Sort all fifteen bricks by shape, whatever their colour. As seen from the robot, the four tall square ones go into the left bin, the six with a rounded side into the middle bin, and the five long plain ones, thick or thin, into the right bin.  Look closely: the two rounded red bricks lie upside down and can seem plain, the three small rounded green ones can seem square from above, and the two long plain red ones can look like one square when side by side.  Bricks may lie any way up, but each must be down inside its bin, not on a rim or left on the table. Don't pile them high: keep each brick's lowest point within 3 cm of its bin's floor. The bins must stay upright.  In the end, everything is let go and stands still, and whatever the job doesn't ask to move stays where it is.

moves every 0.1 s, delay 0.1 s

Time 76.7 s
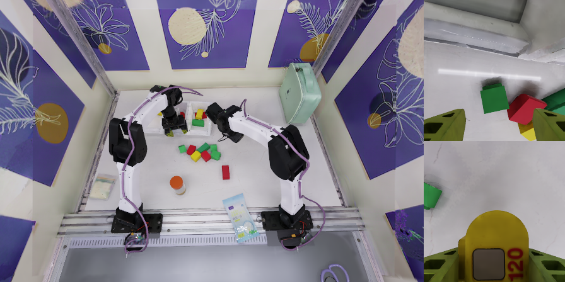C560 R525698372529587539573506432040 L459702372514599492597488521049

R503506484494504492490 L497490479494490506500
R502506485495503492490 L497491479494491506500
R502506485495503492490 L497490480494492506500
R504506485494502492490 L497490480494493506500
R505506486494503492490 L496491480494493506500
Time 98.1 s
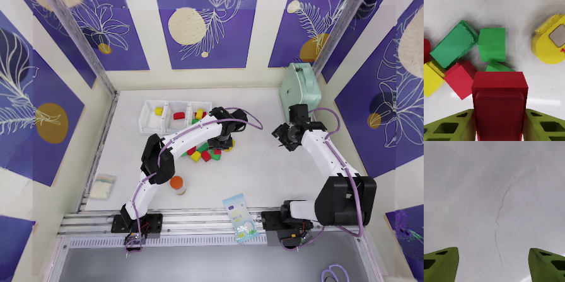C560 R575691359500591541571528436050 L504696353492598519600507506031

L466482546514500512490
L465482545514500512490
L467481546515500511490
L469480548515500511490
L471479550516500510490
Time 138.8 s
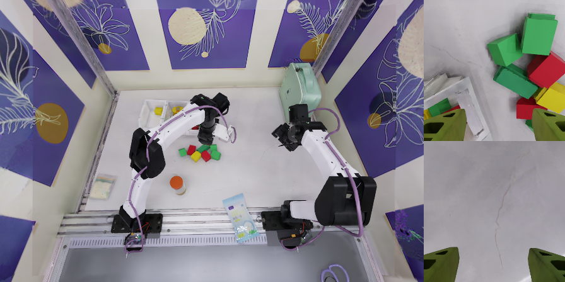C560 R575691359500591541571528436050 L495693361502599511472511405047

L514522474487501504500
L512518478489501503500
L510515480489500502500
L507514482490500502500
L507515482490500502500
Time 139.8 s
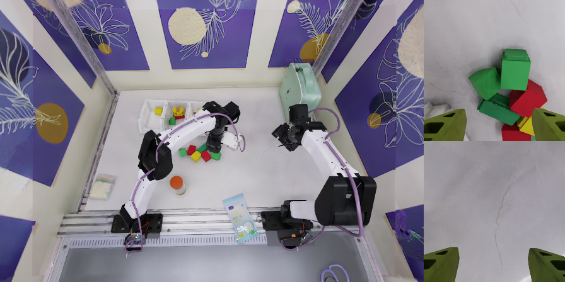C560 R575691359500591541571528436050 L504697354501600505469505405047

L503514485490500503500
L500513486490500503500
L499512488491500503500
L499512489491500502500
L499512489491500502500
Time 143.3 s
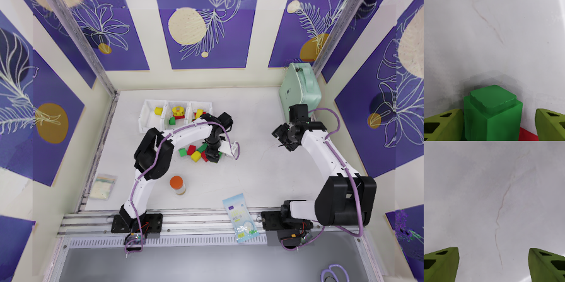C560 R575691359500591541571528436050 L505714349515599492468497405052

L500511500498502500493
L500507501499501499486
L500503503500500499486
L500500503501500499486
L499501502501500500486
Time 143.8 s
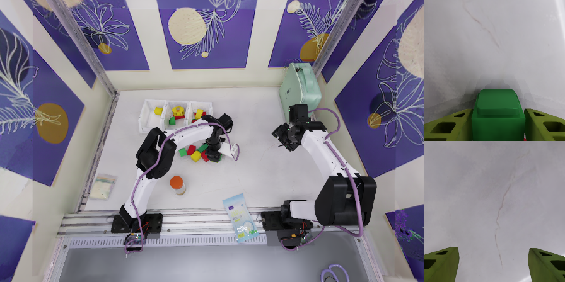C560 R575691359500591541571528436050 L505716348515598490465496406033

L499501501500500500486
L499501500500500500486
L499501500500500500493
L499501500500499500493
L499486500500499500493
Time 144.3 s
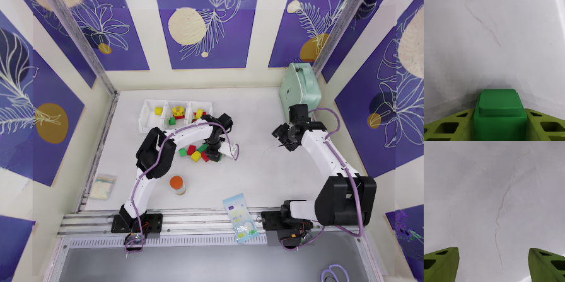C560 R575691359500591541571528436050 L505716349515598490465496406031

L499472500
L499457500
L499444501
L496438501
L489438500500499501490
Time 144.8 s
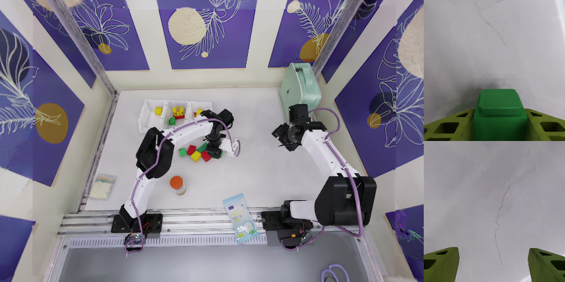C560 R575691359500591541571528436050 L506709350516598491466497406031

L476447504501498503490
L466455508502497503490
L458462513503497504490
L456461517506497503490
L456460519508498503490
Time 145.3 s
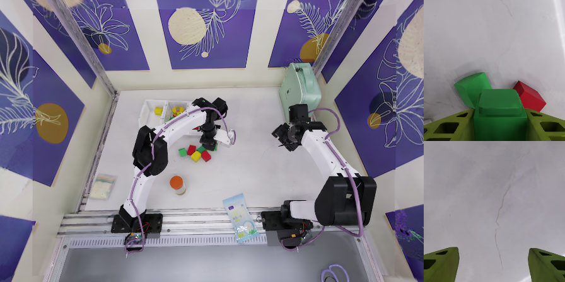C560 R575691359500591541571528436050 L498700355514598490470494405031

L456460519509498503490
L456463518508498504490
L455465518508498504490
L455466518508498504490
L456464519508498504490
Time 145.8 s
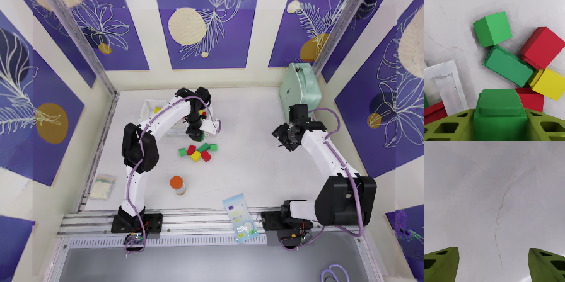C560 R575691359500591541571528436050 L483695365513599495475499403031

L457462519509498504490
L457460519509498504490
L458460519510498504490
L457460519510498504490
L457462519509498504490
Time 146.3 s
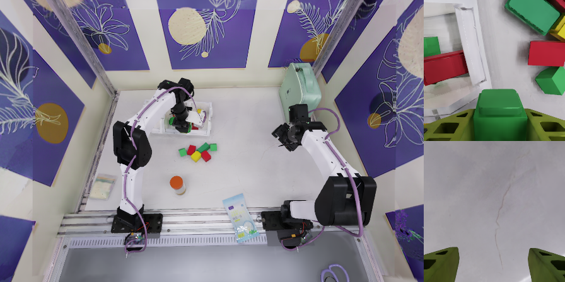C560 R575691359500591541571528436050 L468691375512599501480503402031

L458462519509498505490
L458465519509498505490
L458473518507498506490
L457482517505498506490
L457487519504497506490
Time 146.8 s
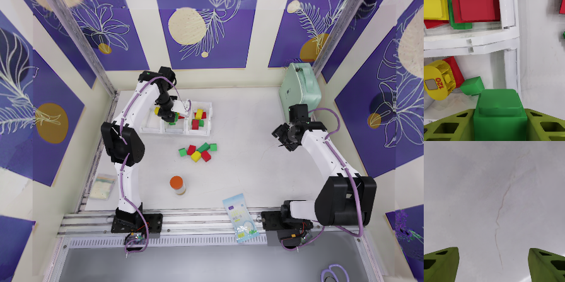C560 R575691359500591541571528436050 L453683385511599511485513402031

L457496519503497506490
L458500519503497506490
L459502519504498506490
L460500523506498506490
L472496520506499505490
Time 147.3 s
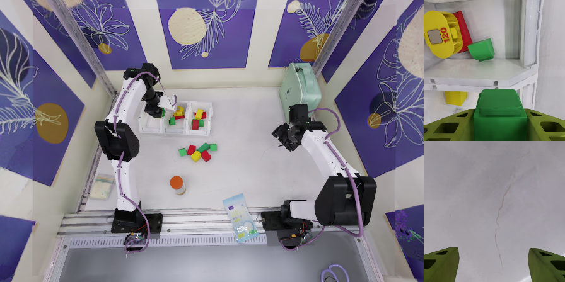C560 R575691359500591541571528436050 L437685391508599513490514401031

L475495521507499505490
L477494520507499505490
L476495520507498504490
L480494517506498504490
L482495515505498504490
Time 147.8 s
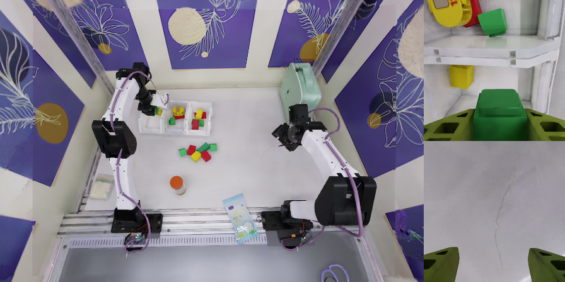C560 R575691359500591541571528436050 L428687397506598517492517402031

L486495514505499504490
L487495513505499504490
L487495512505499504490
L487495512505499504490
L488495512504499504490
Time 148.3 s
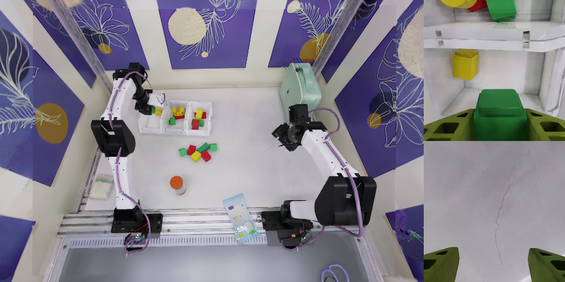C560 R575691359500591541571528436050 L424688400506598519493519402031

L488496511504498504490
L488496511504498504490
L490494508504499504490
L492493507503499504490
L494494506503499504490
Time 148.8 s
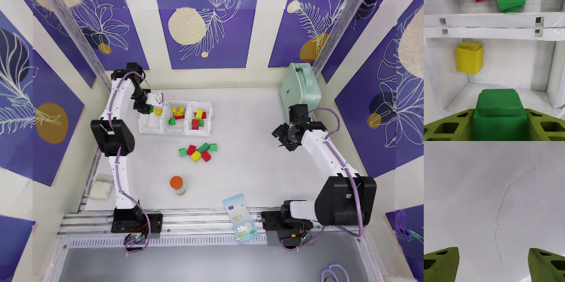C560 R575691359500591541571528436050 L421689402505598521494521402031

L495494505502499503490
L495493504503499503490
L495493504503499503490
L495493504502499503490
L496493503502499503490
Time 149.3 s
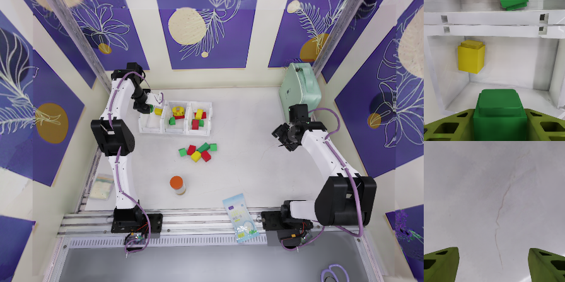C560 R575691359500591541571528436050 L421689403504598521494522403031

L497495502
hold
L500501498
L501501497
L501501498
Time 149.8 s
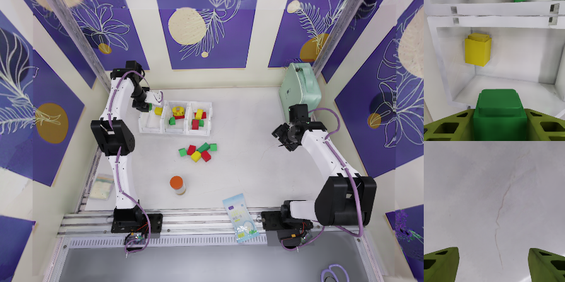C560 R575691359500591541571528436050 L419688404502597524494524403031

L501501498
L501501498
L501501498
L501501498
L501500499
L501498499
L501498500
L501498500
L499504512505500500490
L496510523510500500490
L496522523508500500490
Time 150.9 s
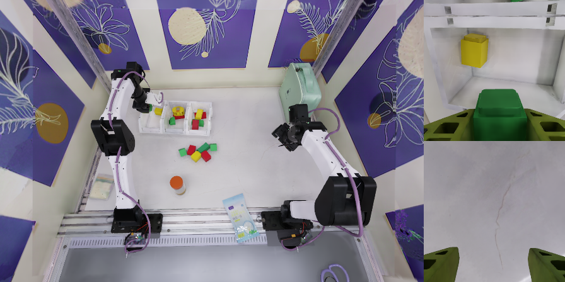C560 R575691359500591541571528436050 L419690404502597523494523403031

L496527522505499500490
L496528518503499499490
L497538514499499499490
L497550508494500499490
L498556504492500499490
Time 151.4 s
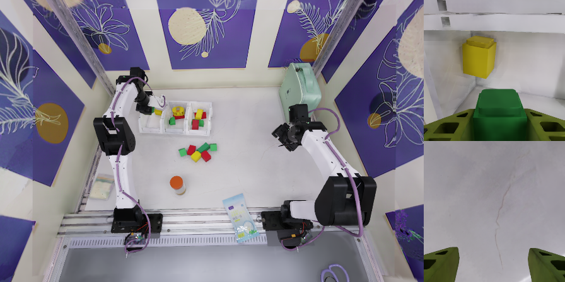C560 R575691359500591541571528436050 L419700408501597525494525403031

L498544503494500499490
L498529503
L498515504
L498511504
L498510503500499499514
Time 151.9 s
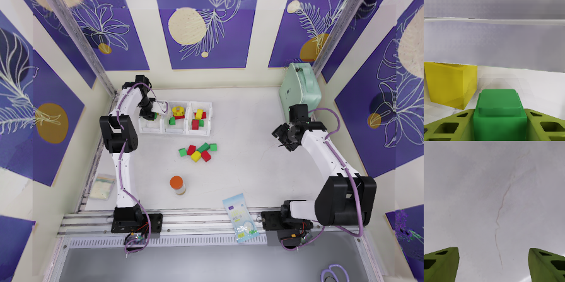C560 R575691359500591541571528436050 L419711408502598519494519402031

L498510502500499499509
L498510501500500499505
L498509501
L499506502
L500504502
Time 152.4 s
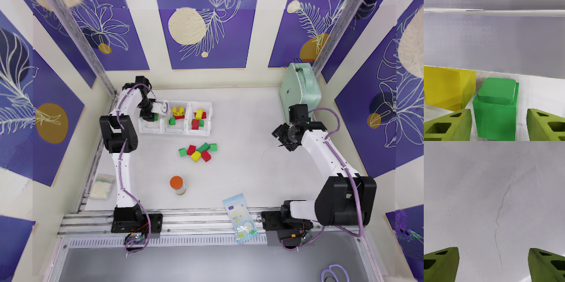C560 R575691359500591541571528436050 L418712409502598520494520402039

L501504501
L502490500
L502475500501500499500
L503459500503500500500
L504450497503501500500
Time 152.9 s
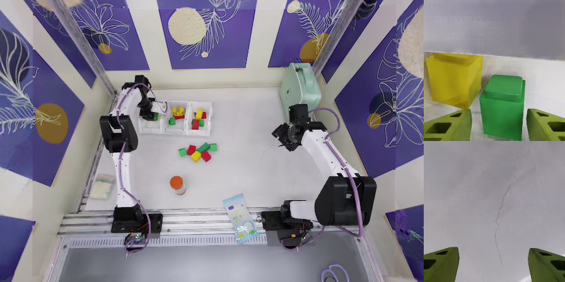C560 R575691359500591541571528436050 L418711410501598521495521402039

L508446490503502500500
L512442485503503500500
L518440480503505501500
L522430479506507501500
L529427478507509502500
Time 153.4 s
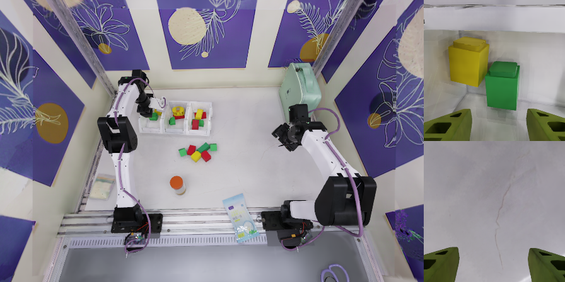C560 R575691359500591541571528436050 L419702408502598521494521402039

L534431474506511503500
L537449468502512503510
L537465463498513504510
L535479459496513505506
L534484460496513505500
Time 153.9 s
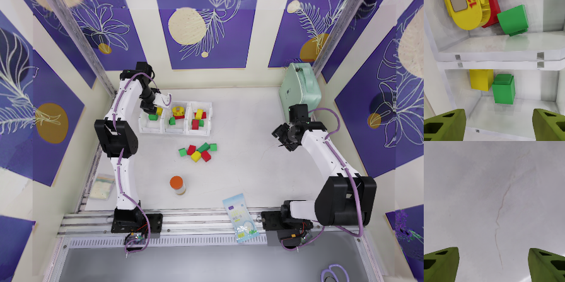C560 R575691359500591541571528436050 L431688401504597524482524405048

L533485461498512506500
L532483465500512505500
L532483467501512505500
L532483471502512504500
L531484472503512504500
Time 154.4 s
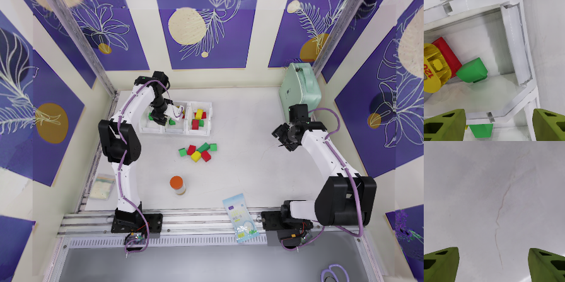C560 R575691359500591541571528436050 L445692387503599512467512406048

L532485472503513504500
L531486472503513504500
L531485473503513503500
L531486472502512503500
L530487472502512503500
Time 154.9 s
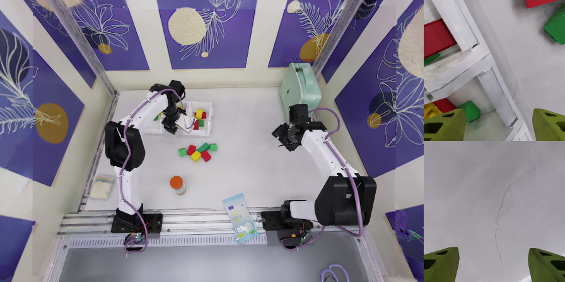C560 R575691359500591541571528436050 L458696376502600506453507412048

L531488471502512503500
L530488470502512503500
L530488470502512502500
L530487471501512502500
L529488471501512502500
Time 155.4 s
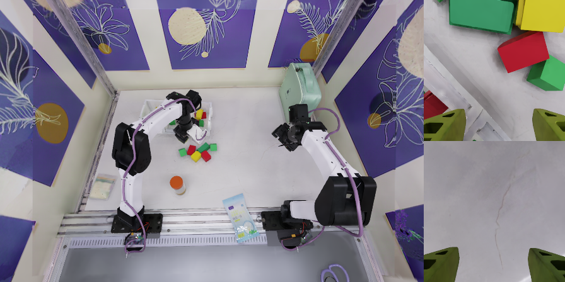C560 R575691359500591541571528436050 L472700366500600501439501421048

L530489470501511502500
L527491470500511502500
L522493471499509502500
L517494475499507502500
L508495482499505502500
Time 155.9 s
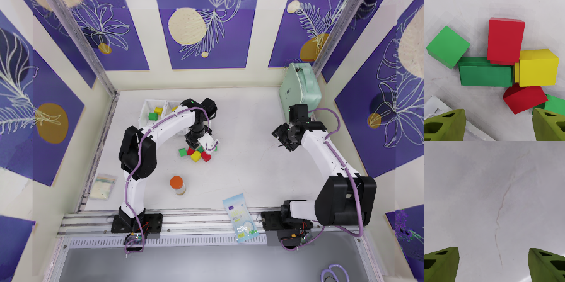C560 R575691359500591541571528436050 L484700357500600500428500430048

L507496483498504502500
L506497483498504503500
L508497482498504503500
L508498482497504503500
L506499484497503503500
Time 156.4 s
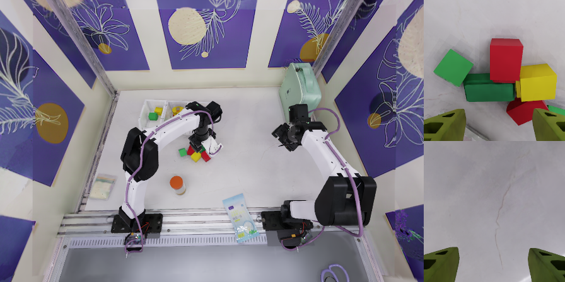C560 R575691359500591541571528436050 L488700353500600500425500434048

L504499485497503503500
L505499485497503503500
L505498485497503502500
L504497486497502502500
L502496488497501502500
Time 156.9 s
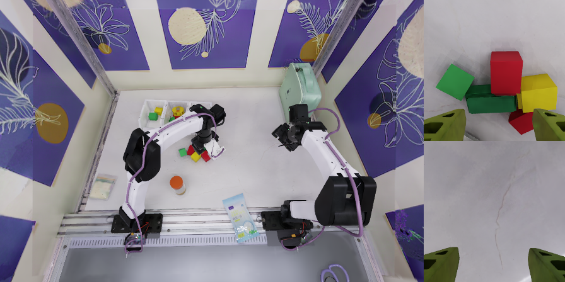C560 R575691359500591541571528436050 L491701351499600499423499436048

L501496489498501502500
L500496489498501502500
L500496489498501502500
L500496490498501502500
L499496490498500502500
L498496493
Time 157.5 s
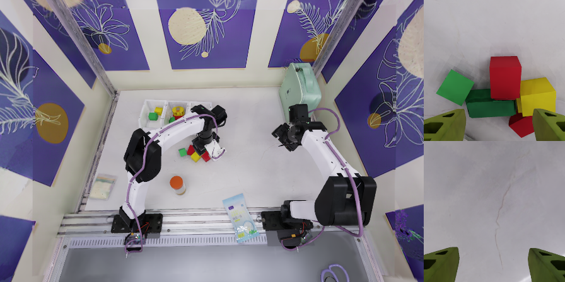C560 R575691359500591541571528436050 L491701350498600498422498437048

L498496497
L499496499
L500496501
L501496502
L502496502
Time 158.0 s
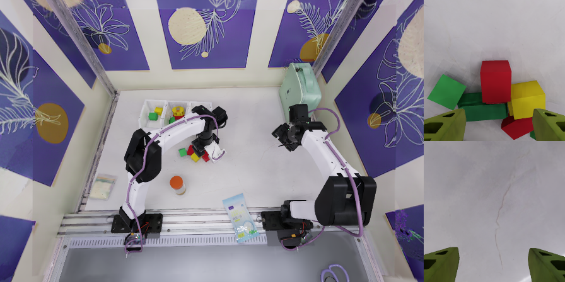C560 R575691359500591541571528436050 L490701348496600496423495437048

L501496502
L501497501
L500498501
L500498501
L500498501
L500498501
L500498501
L500498501
L500498501
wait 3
L502501504507501503500
L504503506514501506500
L503506507520501510500
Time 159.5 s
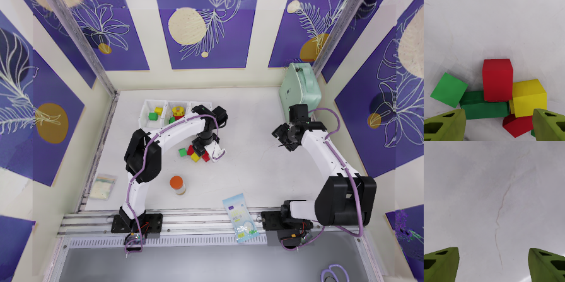C560 R575691359500591541571528436050 L491701348496600498422496437048

L501509506523500513500
L497519508522499513500
L495527512521498512500
L494536513517497508500
L496541513512497505500
